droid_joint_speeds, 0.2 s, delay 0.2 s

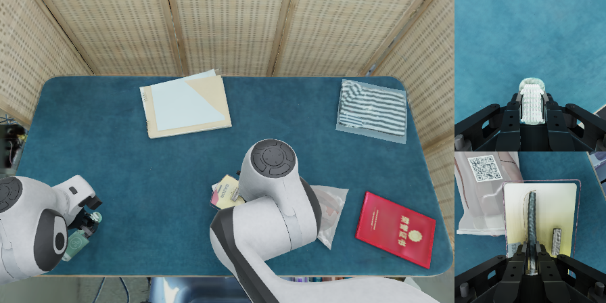R joints 18 -1 9 -143 1 142 94, 418 -42 157, 0 0 -100, -92 39 0, 8. L joints 11 -6 15 -164 5 157 14, 323 404 88, -1 0 -100, -61 -79 0, 21. Camera 270 15 871, 36 3 -93, 11 -99 1

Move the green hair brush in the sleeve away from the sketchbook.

[0.24, 0.12, 0.28, -0.07, -0.08, 0.22, 0.70, 0.99, -0.06, 0.58, -0.09, 0.04, -0.62, 0.52, 0.47, 1.00]
